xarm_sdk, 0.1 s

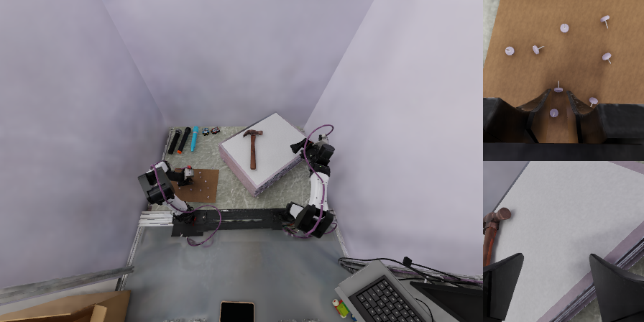R 341 -351 252, 93 15 -33, -4 -85 -52, 87. L 227 322 34, 14 -71 -69, -98 -19 -1, 20. Camera -170 18 977, 51 -3 -86, -2 -100 3
right.set_servo_cartesian([341.5, -350.8, 252.0, -122.0, -52.1, -54.3])
right.set_gripper_position(850)
left.set_servo_cartesian([226.5, 322.1, 34.2, -179.5, -46.7, -79.3])
left.set_gripper_position(195)

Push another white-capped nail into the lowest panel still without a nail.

right.set_servo_cartesian([341.6, -350.7, 252.3, -122.0, -52.2, -54.3])
left.set_servo_cartesian([228.6, 321.8, 26.2, -178.9, -46.5, -79.5])
left.set_gripper_position(186)
